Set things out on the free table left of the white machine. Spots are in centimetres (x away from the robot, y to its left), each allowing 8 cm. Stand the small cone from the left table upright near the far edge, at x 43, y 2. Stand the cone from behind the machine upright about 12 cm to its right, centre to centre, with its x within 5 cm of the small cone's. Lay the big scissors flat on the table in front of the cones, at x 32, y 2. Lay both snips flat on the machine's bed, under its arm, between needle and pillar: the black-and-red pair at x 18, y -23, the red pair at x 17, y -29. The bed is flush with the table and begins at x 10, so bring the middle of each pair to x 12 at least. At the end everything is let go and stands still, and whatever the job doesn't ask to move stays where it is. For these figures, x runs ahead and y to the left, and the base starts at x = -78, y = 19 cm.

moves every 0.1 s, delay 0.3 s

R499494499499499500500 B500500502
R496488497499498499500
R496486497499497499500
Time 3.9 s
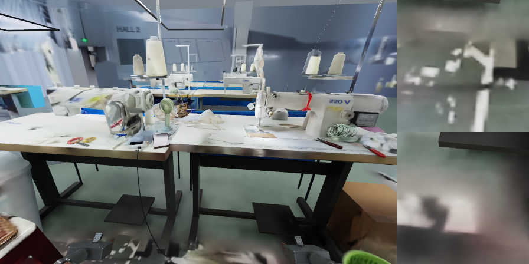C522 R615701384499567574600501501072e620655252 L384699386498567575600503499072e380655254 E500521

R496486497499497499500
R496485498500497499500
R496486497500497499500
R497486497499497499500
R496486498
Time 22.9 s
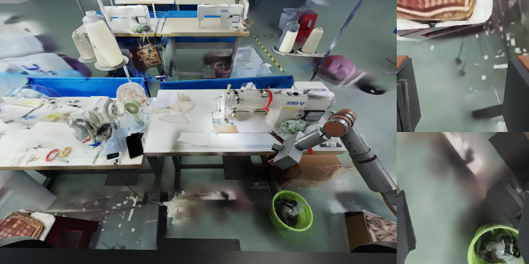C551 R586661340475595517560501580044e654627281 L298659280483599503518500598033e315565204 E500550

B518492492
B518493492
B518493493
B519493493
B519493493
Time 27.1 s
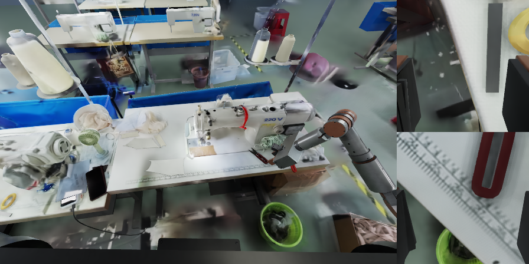C550 R585659343475595519561501579044e653626281 L297660284480598503518501598033e313564208 E500550

R497502506502505503500e503499497 L502505505500500503500
R497501506502505502500e504498497 L502505504
R500501504501503501500 L501503503500500501500
R499501503501502501500 L501503503500500502500
R499502504502502501500 L501504503
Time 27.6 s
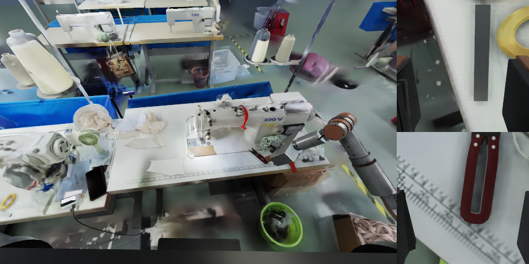C550 R584660347472592526569500572044e653627279 L298662286475597504517500599033e312566210 E500550

R498502504502502502500 L501504502
R499502502501503502500 L501503502
R499502502 L501502502501500501500
R499501503501502501500 L501502502
R499501503e504497500 L501502501e497496505
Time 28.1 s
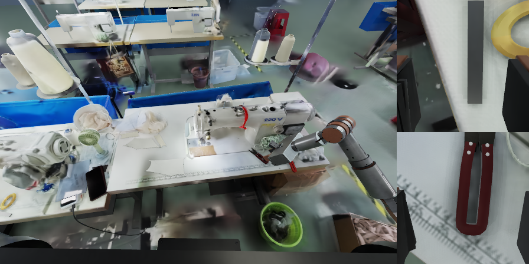C550 R583661348471591529572500570044e653627277 L299664288473596504517501599033e311567212 E500550

R499501502501501501500e505496501 L500502501e497495505
R500501502501501500500 L500502501500500501500
R500501501500502500500 L500502501
R499501502500502501500 L501502501
R499501503501501501500 L501502502
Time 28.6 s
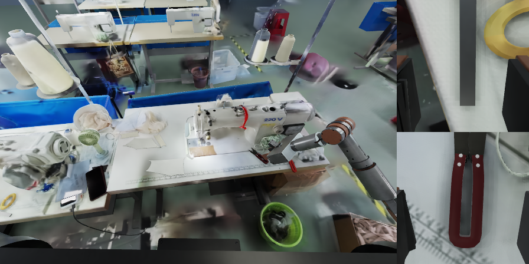C550 R582662350471590533574500567044e654628276 L299666289472596505517500599033e310567214 E500550

R499501502501501501500 L500502502500500501500
R499501502501502501500 L500501501
R499501502 L501501501
R499501502501501501500e504496501 L501502502
Re505496501 L500502501
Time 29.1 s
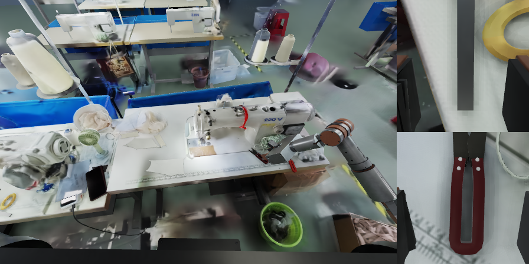C550 R582663351470589534576500565044e653628276 L299667289471595505517500599033e310567215 E500550

L500500500
hold
hold
hold
R499504500 L501506500500500499500
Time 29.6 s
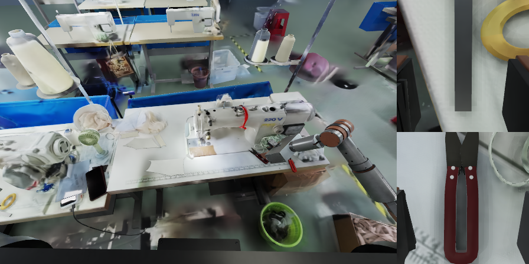C550 R582663352470588536577500564044e654628275 L300668290471595505517500599033e310568216 E500550

R499508500 L502512500499500497500
R499511500 L502513500499500496500
R499513500 L502513500499500497500
R499513499 L502513499499500497500
R499513499 L502513500500500497500
R500513499499501500500 L502511500500500497500
R500511499 L502510500499500497500
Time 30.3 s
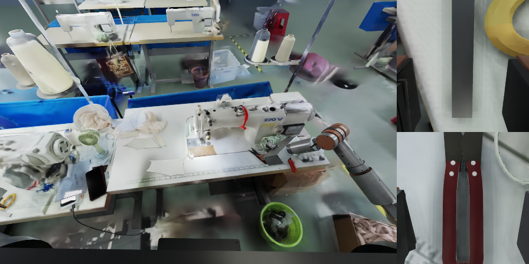C550 R581669353470588536577500564044e653629273 L301675290476597504516500599033e309569218 E500550

R499509500e503498498 L501509499
R499507500e504497499 L500507500
R501506500 L500506500
R500503500500500500460 L500503500500500499467
R500500500500500500460 L500500500500500499467
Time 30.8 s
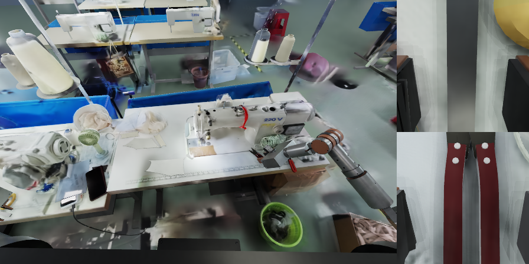C550 R581674352470589535577501564044e653630271 L301680289480598503516500599033e309570220 E500550

R500500500500500500477 L500500500500500500488 B500500500
R500500500500500500477 L500500500500500500489
R500500500500500500477 L500505498499501500489
L500502499500500500489
L500499499
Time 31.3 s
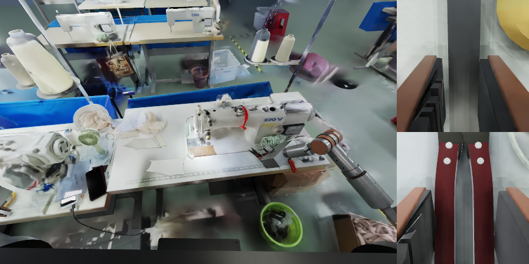C550 R581675353470588536577500564024e653630271 L302680290480598504516500599013e309571220 E500550

L500498499
hold
hold
hold
hold
